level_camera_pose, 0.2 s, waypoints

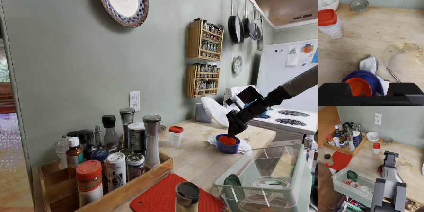R 349 269 655, -55 70 46, 64 0 77, 21. Camera 336, 0 19 98, 100 -1 0
R587567414445570546564500577021

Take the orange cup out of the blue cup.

R586570415445570546564500577021
